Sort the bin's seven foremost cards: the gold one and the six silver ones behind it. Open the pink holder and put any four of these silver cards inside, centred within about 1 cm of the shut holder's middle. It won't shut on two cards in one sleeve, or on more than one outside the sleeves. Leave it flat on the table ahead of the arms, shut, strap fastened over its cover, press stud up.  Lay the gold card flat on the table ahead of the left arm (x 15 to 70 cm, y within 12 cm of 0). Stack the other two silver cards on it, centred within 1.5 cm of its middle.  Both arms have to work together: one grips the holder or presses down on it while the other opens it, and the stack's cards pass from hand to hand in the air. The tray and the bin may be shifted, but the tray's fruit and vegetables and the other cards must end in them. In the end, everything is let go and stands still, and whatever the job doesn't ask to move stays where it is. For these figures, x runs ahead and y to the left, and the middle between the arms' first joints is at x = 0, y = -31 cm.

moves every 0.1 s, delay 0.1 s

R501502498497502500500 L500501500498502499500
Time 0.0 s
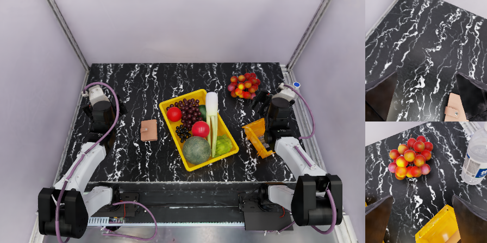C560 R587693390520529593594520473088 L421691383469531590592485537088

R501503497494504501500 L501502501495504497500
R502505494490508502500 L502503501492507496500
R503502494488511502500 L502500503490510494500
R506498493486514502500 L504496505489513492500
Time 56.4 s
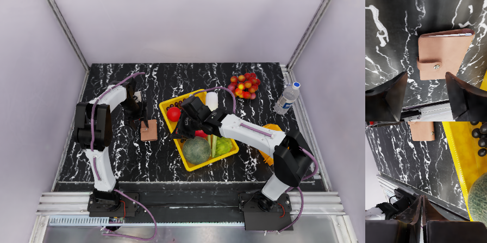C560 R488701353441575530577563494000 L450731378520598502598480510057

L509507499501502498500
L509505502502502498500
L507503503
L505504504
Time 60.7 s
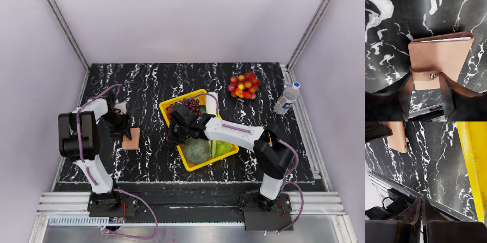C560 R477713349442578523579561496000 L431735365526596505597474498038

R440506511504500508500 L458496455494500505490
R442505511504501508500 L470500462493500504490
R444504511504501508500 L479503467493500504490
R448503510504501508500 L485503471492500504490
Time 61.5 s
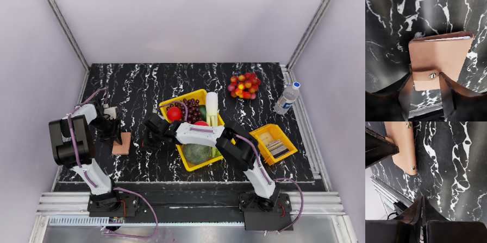C560 R450725349437575520576565499000 L423735360526596508597474498038

R460501508503502507500 L487503472491499504490
R463500508503502506500 L487503472491499504490
R465499508503502506500 L487503472491499504490
R468498507503502505500 L487503472491499504490
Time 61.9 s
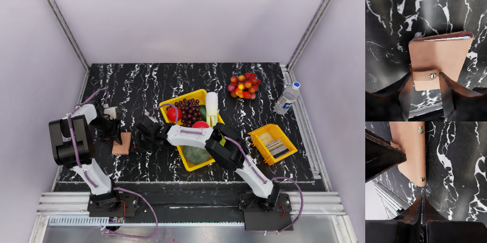C560 R441729350435573520575566500000 L423735360526596508597474498037

R470498506503502505500 L487503472491499504490
R474499505502502504500 L487503472491499504490
R478499504502502504500 L487503472491499504490
R483498505502502503500 L487503472491499504490
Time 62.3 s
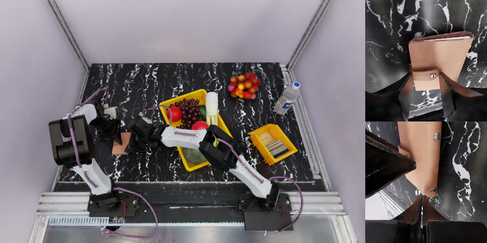C560 R435731350433571521573568501000 L423735360526596508597474498037

R488496505502502503500 L487503472491499504490
R490498505502502503500 L487503472491499504490
R491501505502502503500 L487503472491499504490
R491506505502502503500 L487503472491499504490
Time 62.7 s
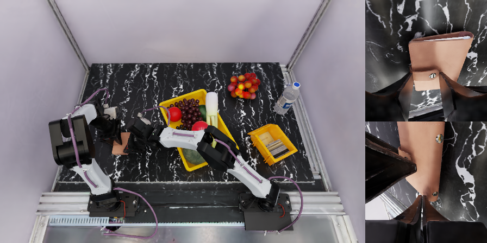C560 R433732350433571521573568501000 L423735360526596508597474498037

R491510505502502503500 L487503472491499504490
R492512505502502502500 L487503472491499504490
R495512504502502502500 L487503472491499504490
R497514504502502502500 L487503472491499504490
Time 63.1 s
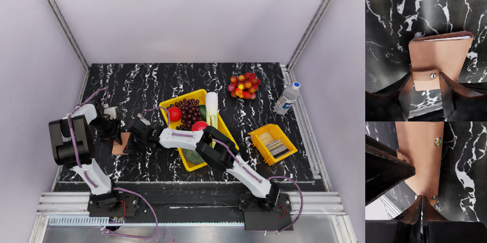C560 R432733350432570521572569501000 L423735360526596508597474498037

R499517503 L487503472491499504490
R500517503 L487503472491499504490
R501517502 L487503472491499504490
R503516502500502497500 L487503472491499504490
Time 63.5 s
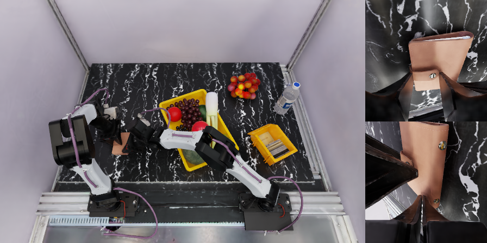C560 R431733351430567522569572502000 L423735360526596508597474498037

R503517502500502497500 L487503472491499504490
R503517501500502497500 L487503472491499504490
R503516501500502497500 L487503472491499504490
R503516501500502497500 L487503472491499504490
R504516501500502497500 L487503472491499504490
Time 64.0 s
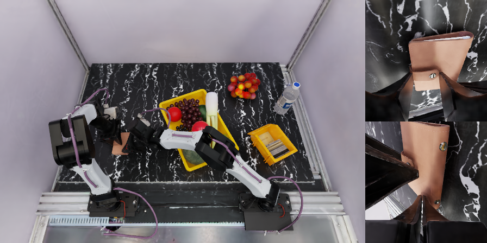C560 R431733351429567523569573501000 L423735360526596508597474498037

R504515500500501496500 L487503472491499504490
R505515500500501496500 L487503472491499504490
R506515500500501495500 L487503472491499504490
R506515500500501495500 L487503472491499504490
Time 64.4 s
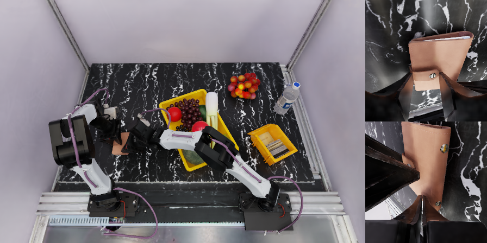C560 R430733351429566523568573501000 L423735360526596508597474498037

R506515499499501495500 L487503472491499504490
R500500500500500500500 L500500500500500500490
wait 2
L497500498
R500495500 L497500498
R500488500 L497500498
R501485500 L497496498496500502490
R501481500 L497491499493501504490
R503481500500500497500 L495489495492501505490
R504482500500501495500 L492487490492500505490
R504482499500500495500 L489486483495497503490
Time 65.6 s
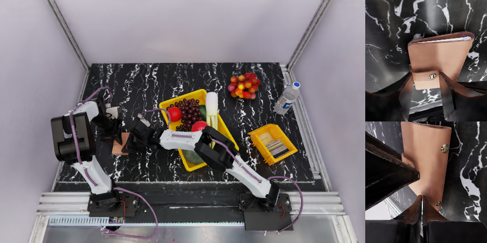C560 R431733351430567524569572501000 L423736360524597502597477496037

R502481499 L485486478497496503490
R501481499 L485486473497495502490
R500481499 L484486468497495502490
R499481500 L486487470496495502490
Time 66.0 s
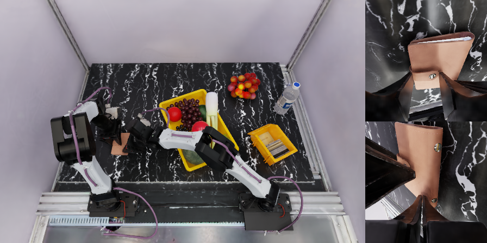C560 R432733351433570524572570500000 L421736359522597502597478496037

R499481501 L490487474496496502490
R498482501 L493487480496497501490
R497482502501499504500 L494487481496498501490
R496482503501500504500 L494487481496497501490
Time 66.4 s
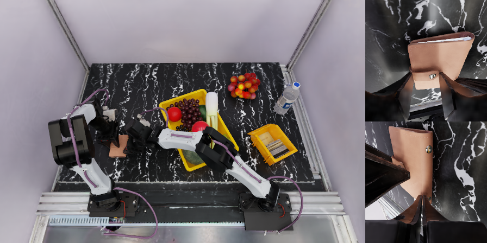C560 R432734350435572523574567500000 L420736357522598502598478498037

R496482503501500505500 L494487481496497501490
R496483503501500504500 L496487482496498501490
R496485503501500504500 L499489485496499500490
R497489503501500503500 L502494489497499499490
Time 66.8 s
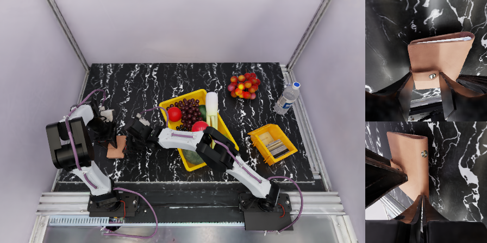C560 R432731350434571522573568500000 L418733355520598502598480500037

R498494503 L503499492497500498490
R498496503 L502501496
R498497503 L503501499
R498497503 L502501501
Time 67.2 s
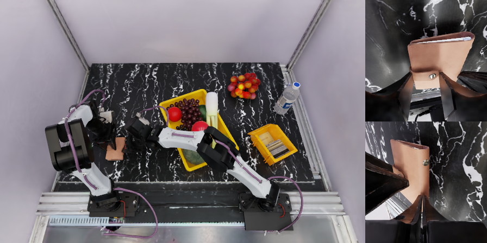C560 R432730350433571522573569501000 L418732352520598500598480500037

R498497503 L502501501
R498497502 L502501502
R498497501 L502501502
R498497500 L502501503
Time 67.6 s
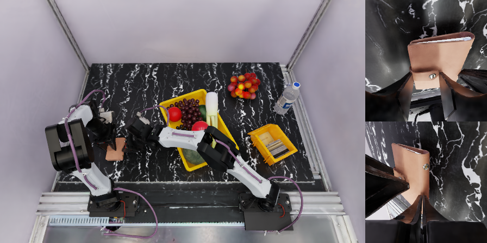C560 R432730350433570523572569500000 L418732352520598499598480500037

R498498499 L501501503
R498498499 L501501503
R498498499 L501501503
R498498499 L501501503
R498498499 L501501503
L501501503
L499502502
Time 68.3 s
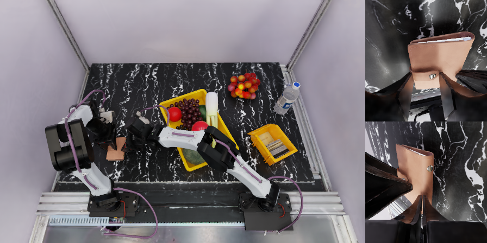C560 R431729351432569523571570501000 L419732352522598500598478500037

R501501498 L498502502
R501501498 L498502501
R501501498 L498502501
R501501498 L498501500
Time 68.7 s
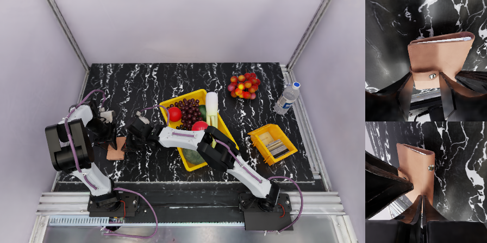C560 R431729351432569523571570501000 L419732353522598500598478500037

R501501498 L498501499
L498501499
L498501499
L498501499
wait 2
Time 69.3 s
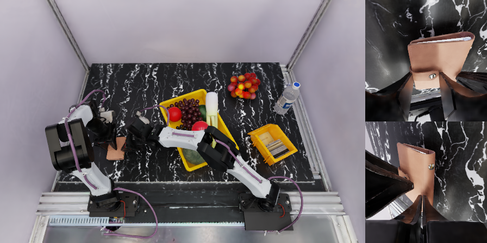C560 R431729351432569524571570501000 L419732353522598500598478500037

R501502499 L500504500
R501502500 L500508501
R501502500 L501511502
L501513502500499501490
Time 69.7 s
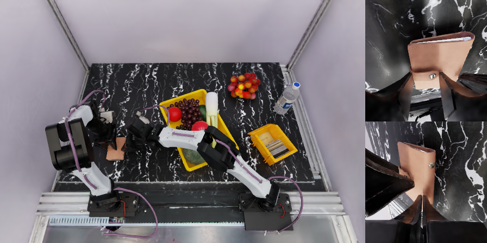C560 R431729351432569523571570501000 L418733353521598500598479500037

R500506500 L501509502
R499511500 L501505502
R499515500 L500503502
R498520500 L500502501
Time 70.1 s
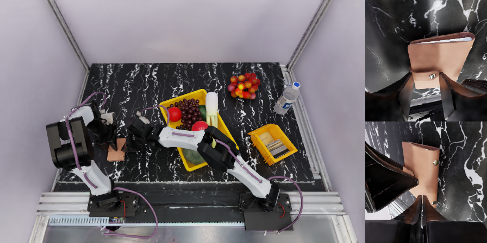C560 R432729351432570523572570501000 L418735352521598499598479501037

R499523500 L500502501
R501528500 L500502501
R504533500
R507538499498501497500
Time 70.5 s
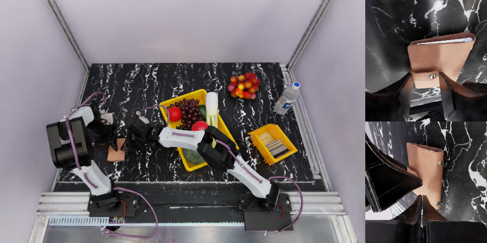C560 R431729351431568524570571501000 L418736352521598499598479502037

R506535498498500497500
R504530499
R503528499
R504529498498500498500
